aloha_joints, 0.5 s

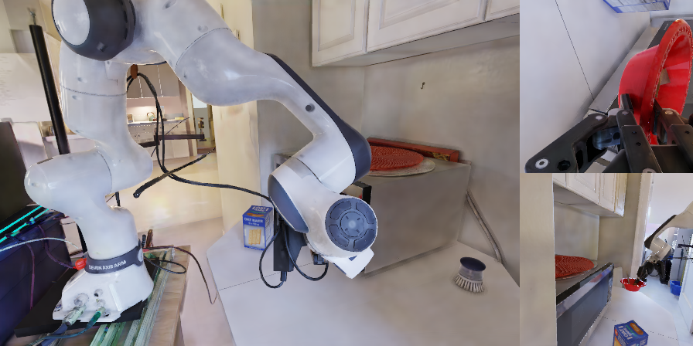R joints -41 19 12 -126 54 109 -50, 500 -53 197, 16 83 -53, 12 52 85, 18. Camera 287 -615 537, 14 95 -27, 99 -15 -4
[-0.715, 0.333, 0.218, -2.191, 0.938, 1.910, -0.880, 0.21]

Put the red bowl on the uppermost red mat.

[-0.609, -0.065, 0.313, -2.368, 1.134, 1.987, -0.601, 0.20]
